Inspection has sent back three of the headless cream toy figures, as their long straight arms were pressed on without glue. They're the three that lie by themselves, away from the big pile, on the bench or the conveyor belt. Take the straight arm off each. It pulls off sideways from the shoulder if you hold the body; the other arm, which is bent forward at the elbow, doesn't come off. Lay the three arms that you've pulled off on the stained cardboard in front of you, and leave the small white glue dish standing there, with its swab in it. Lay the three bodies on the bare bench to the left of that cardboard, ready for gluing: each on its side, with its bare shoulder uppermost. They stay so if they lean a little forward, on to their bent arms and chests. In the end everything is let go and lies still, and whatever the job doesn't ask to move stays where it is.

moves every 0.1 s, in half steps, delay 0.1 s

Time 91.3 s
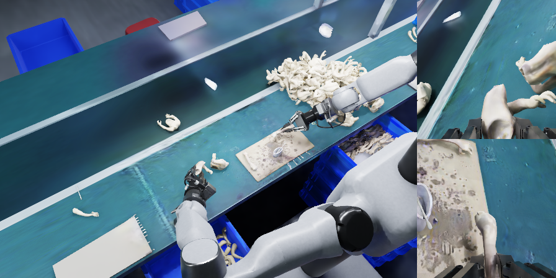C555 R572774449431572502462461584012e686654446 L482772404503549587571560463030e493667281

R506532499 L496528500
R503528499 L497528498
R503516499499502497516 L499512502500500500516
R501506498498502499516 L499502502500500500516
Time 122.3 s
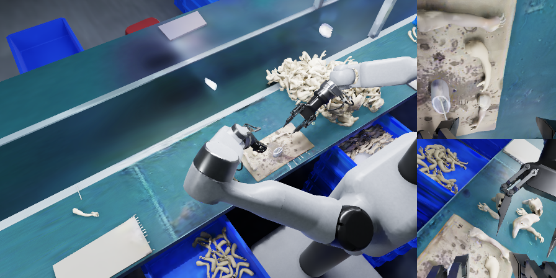C555 R572750433429550450429451551040e701673443 L547759431547571552443480579080e495644327

hold
hold
hold
hold
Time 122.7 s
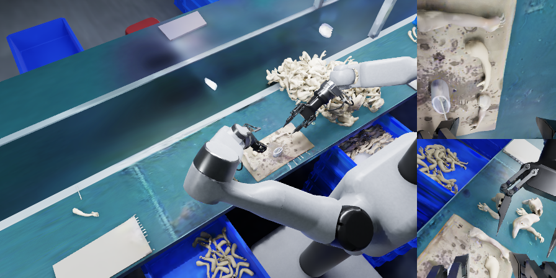C555 R572750433429550450429451551040e701673443 L547759431547571552443480579080e495644327

hold
hold
hold
hold
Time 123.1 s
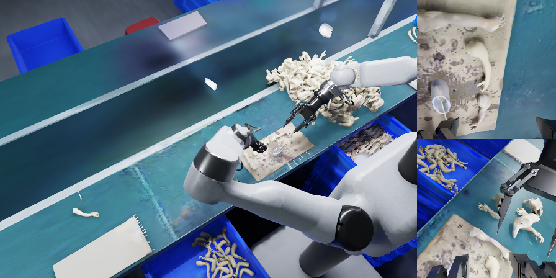C555 R572750433429550450429451551040e701673443 L547759431547571552443480579080e495644327

done
